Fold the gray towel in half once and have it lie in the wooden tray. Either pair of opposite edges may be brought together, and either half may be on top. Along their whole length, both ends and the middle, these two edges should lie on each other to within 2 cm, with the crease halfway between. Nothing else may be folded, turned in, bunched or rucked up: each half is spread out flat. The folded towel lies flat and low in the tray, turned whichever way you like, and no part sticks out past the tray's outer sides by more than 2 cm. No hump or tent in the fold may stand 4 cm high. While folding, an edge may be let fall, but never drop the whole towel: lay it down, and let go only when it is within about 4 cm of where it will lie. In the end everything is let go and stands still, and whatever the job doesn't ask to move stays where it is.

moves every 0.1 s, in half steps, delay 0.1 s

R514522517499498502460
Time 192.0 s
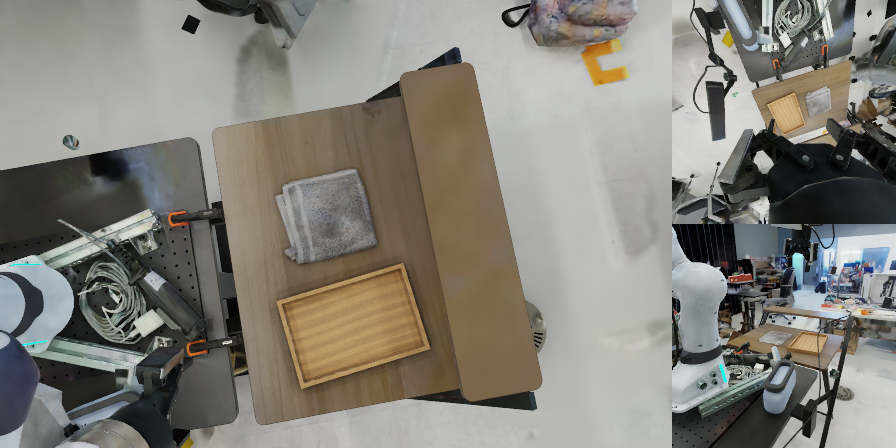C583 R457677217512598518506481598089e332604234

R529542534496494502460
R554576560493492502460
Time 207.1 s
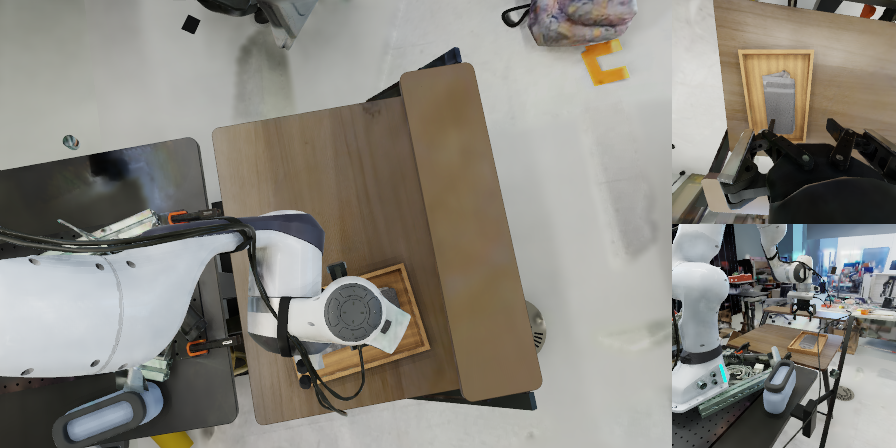C583 R509749243500600500470500595088e410617244

hold
hold
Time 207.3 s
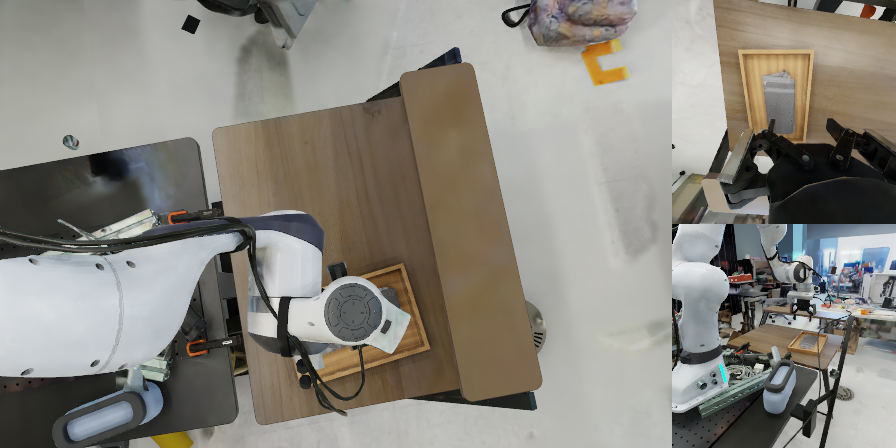C583 R509749243500600500470500595088e410617244

done
